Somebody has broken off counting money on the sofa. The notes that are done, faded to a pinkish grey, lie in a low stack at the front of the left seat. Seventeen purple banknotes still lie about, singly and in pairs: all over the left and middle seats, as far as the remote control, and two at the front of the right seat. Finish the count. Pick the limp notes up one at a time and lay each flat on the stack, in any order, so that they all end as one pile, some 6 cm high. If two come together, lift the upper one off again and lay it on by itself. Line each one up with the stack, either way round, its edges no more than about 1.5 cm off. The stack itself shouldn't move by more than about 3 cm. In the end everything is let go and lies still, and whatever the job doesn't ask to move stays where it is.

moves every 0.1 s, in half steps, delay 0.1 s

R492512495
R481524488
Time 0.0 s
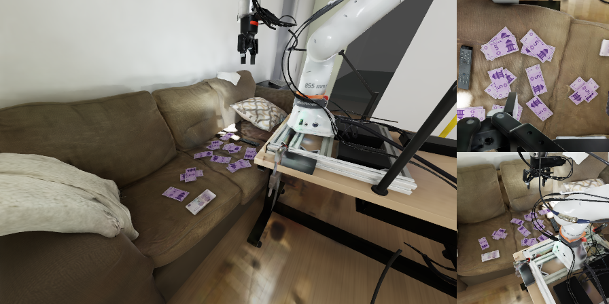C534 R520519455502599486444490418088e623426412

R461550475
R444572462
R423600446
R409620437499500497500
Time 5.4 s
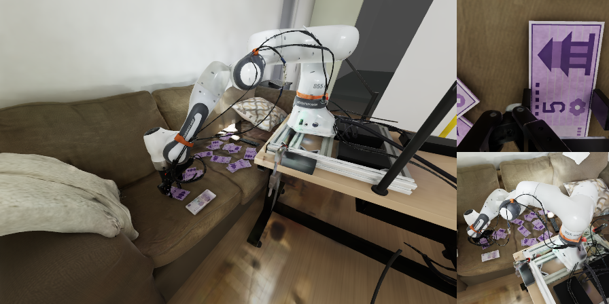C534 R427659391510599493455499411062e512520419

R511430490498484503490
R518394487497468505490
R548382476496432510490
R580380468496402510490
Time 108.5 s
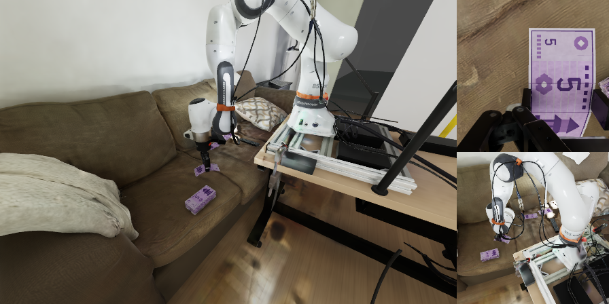C534 R467632404502600497542496409062e513468423

R477490343505420503490
R475510358508438503490
R473530371507452500490
R473562416507470500490
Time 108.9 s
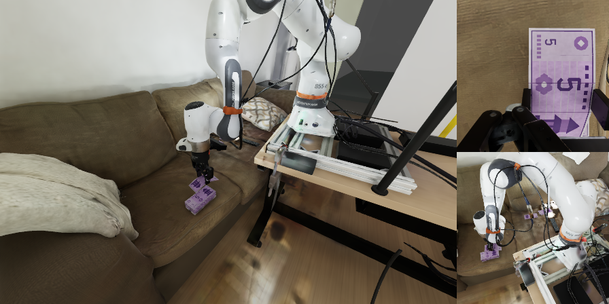C534 R467629379500600496570497429062e515469412

R475590453507482500490
R474594488507490500490
R476588508507494500490
R471566515507496500490
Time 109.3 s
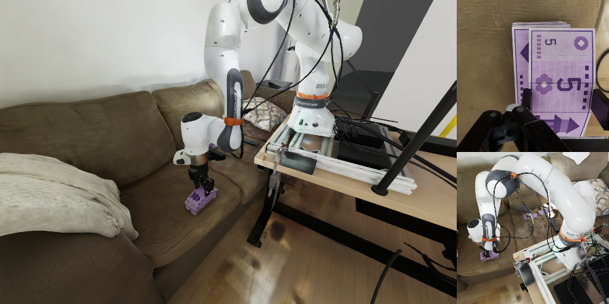C534 R467638371501600497575497433062e515475406

R473544513506496502490
R472528511506496502490
R476522511506496502490
R479520510506496502490
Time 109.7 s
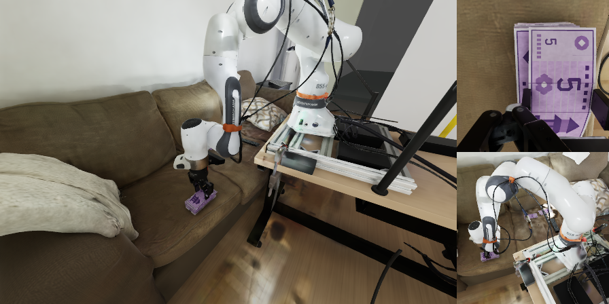C534 R466640371501600497574497433062e513480406

R482520513506496502490
R486520510504496500490
R491516506
R494510501
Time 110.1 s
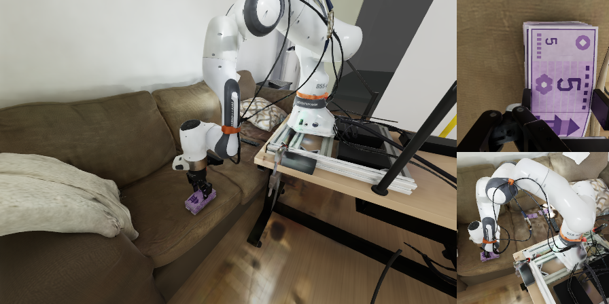C534 R464643373500600499576499435062e513481405

R497502501
hold
R500496500
R502496501
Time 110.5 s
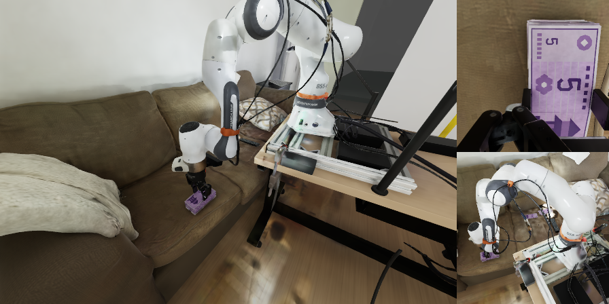C534 R463644373500600499576499435062e513483405

R503496499
R504496500
R504496500
R504496500
R504496500
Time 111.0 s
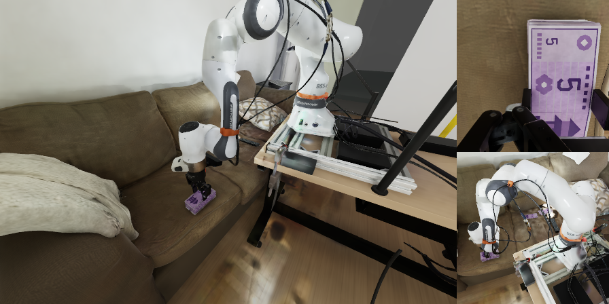C534 R463644373500600499576499435062e513483405

R504496500
R504496500500500500526
R504496500500500500526
R503480502500500500526
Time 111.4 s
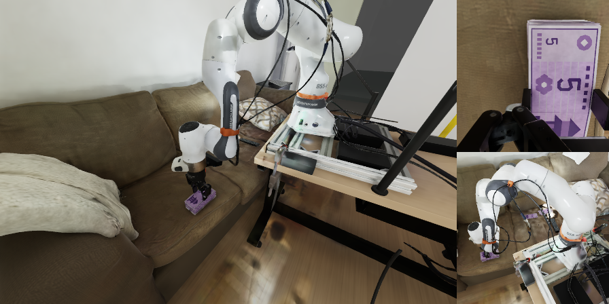C534 R463644373500600499576499435068e513482405

R502464504500500500520
R502448534500512500511
R504438564501526498500
R509450615501552498500
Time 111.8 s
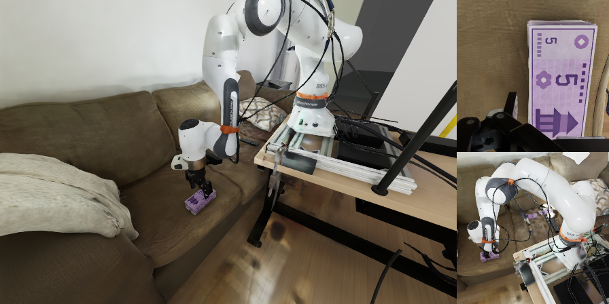C534 R463639375500600499574499432088e514479407

R512466652499572497500
R514486675499594497500
R513500679498608499500
R512508671500618500500
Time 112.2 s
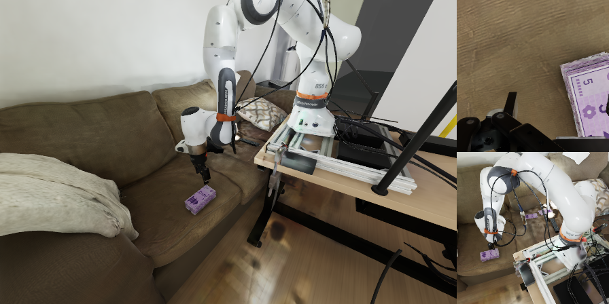C534 R465636400504600501541499409088e513473415

R509510660501624503500
R505510648502626504500
R503510640503626502500
R503510637505626503500
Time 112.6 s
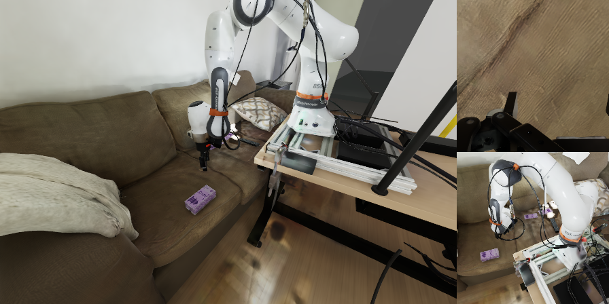C534 R467638425506600500480501402088e511472426

R500512638506626502500
R499516639506626502500
R500522640507626500500
R499526642507628500500
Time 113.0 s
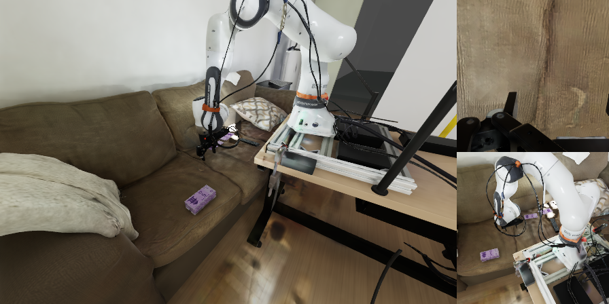C534 R469638447505600500426504433088e511473433

R497530643507628497500
R494534646507628497500
R493536652507626497500
R494538662509626496500
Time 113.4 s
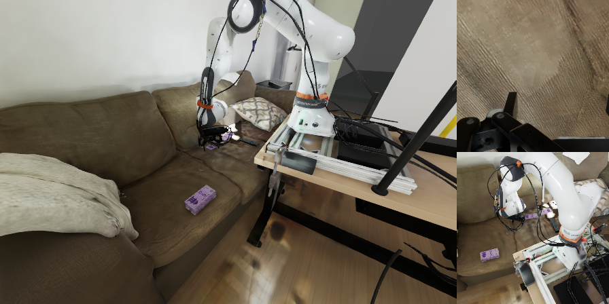C534 R470639469507600501401507490088e510476440

R493542671509624496500
R494548677509616496500
R494554677511610498500
R496570662508590498500
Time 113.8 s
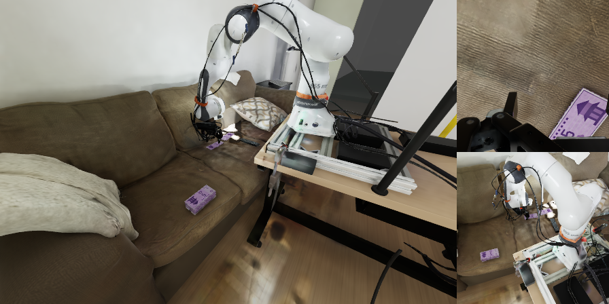C534 R472641494510600501413508548088e510483447

R498586644508574498500
R498602600506548499500
R498612565503528499500
R497600534502514501500
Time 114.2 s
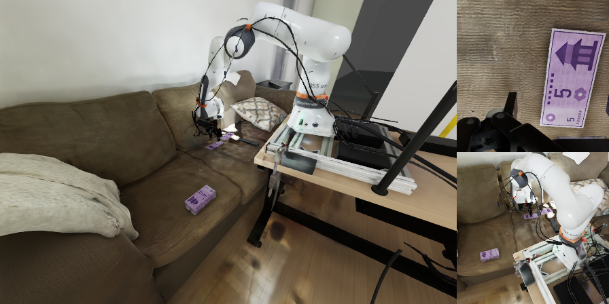C534 R473650511511599500430507571088e510494453

R494586517500508500500
R492560509500506500500
R490540508499506502500
R492528509499506502500
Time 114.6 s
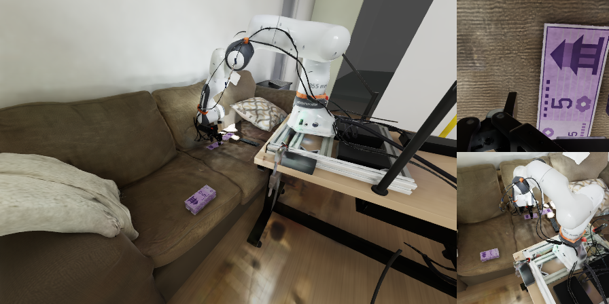C534 R473658512511599501431507572088e511502455

R495522508499506502500
R497520508499506502500
R500520507499506502500
R500520507
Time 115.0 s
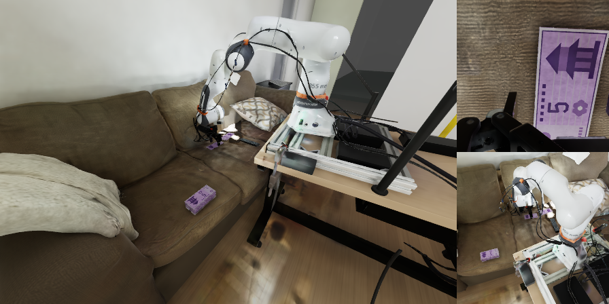C534 R472659512511599501432506573088e511504456

R501516506
R500508504
R497502501
hold
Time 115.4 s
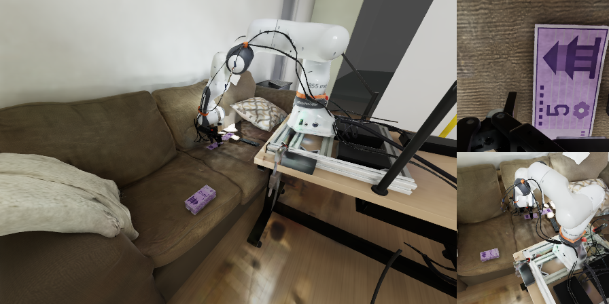C534 R473661513510600500433506574088e512506457

R499496497
R501496498
R503496499
R503496499
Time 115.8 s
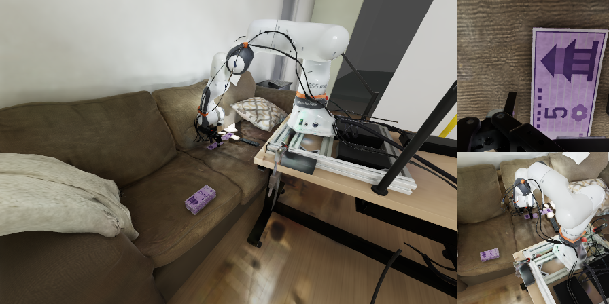C534 R472661513510600500433506574088e512506457

R503496499
R503496499
R503496499
R503496499
R503496499501500498483
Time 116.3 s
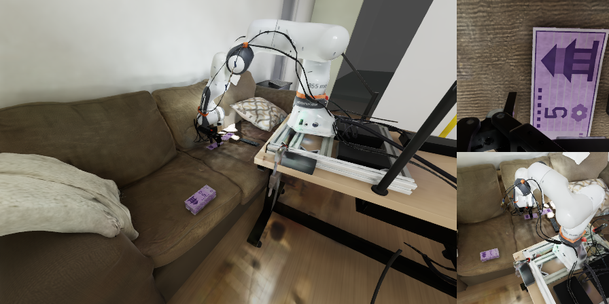C534 R472661513510600500432506573088e512506457

R503496499501500498483
R503496499501500498460
R503496499500500500460
R503496499500500500460
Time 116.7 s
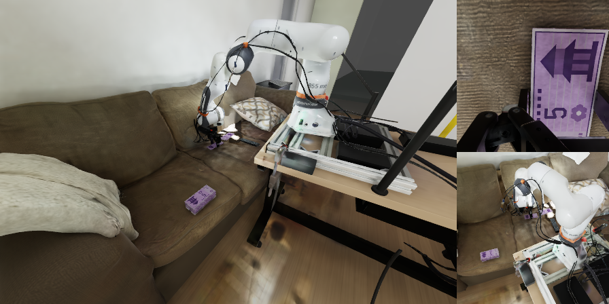C534 R472661513510599500433507574062e512506457

R502500501500500500460
R503484499500500500460
R502466501500500500460
R499434483500492500490
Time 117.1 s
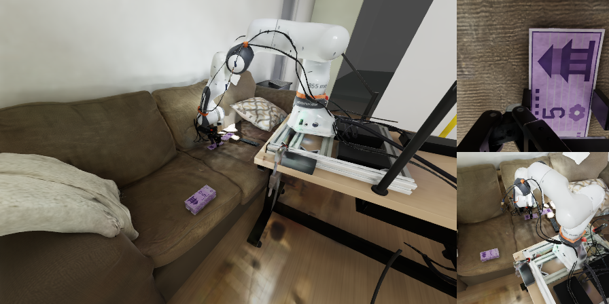C534 R472660513511599500433507574062e511504456

R498408463497482501490
R497400412494454501490
R497402370493430503490
R498422332491406504490
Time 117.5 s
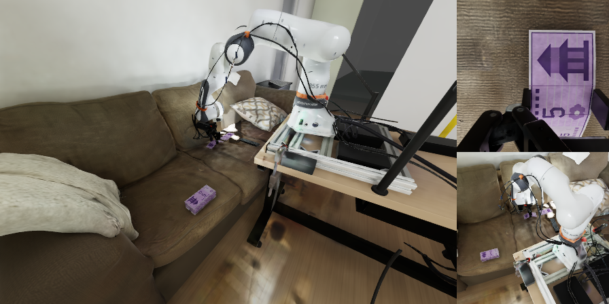C534 R470649506511599500422508562062e510494452

R501440313490392505490
R503454317490380505490
R504460327490374508490
R503464343490372508490
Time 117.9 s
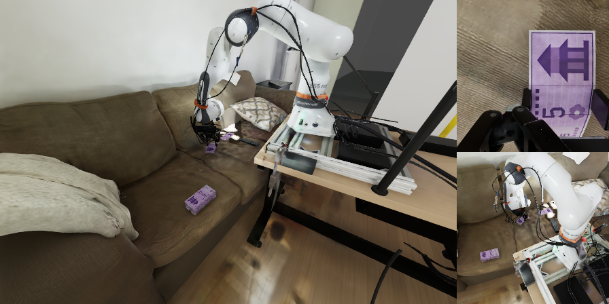C534 R469643477510600500401510511062e510481444

R499464352490372508490
R495464359490372508490
R492466364492372509490
R490468363492370509490
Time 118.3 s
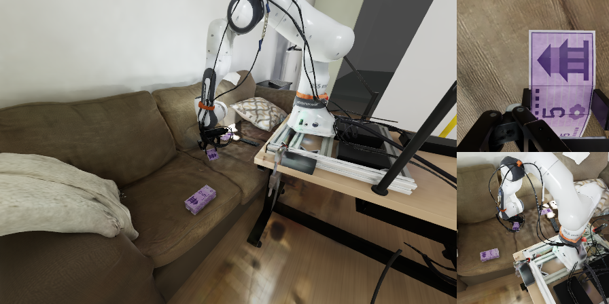C534 R469640453508600499415507448062e511474438

R487470364494370510490
R487470361494370510490
R483470359494372510490
R482470353494372510490
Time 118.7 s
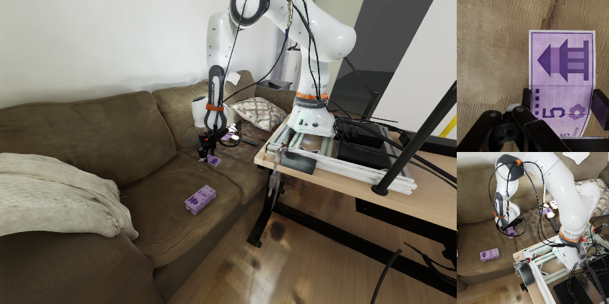C534 R469637431506600500464502407062e512471430

R480470349494372510490
R478470341495372508490
R478470334495374508490
R477474328497382508490
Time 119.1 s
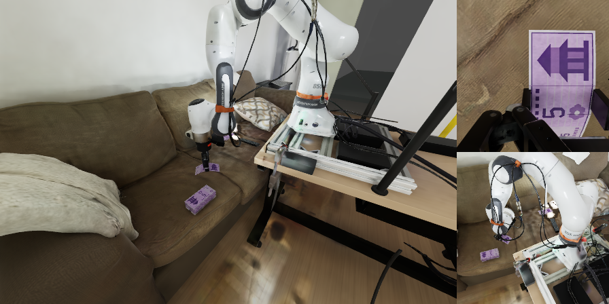C534 R468633407504600500527499404062e513469421

R472478325497390508490
R472498340500412504490
R469516355500432504490
R469548400501458503490
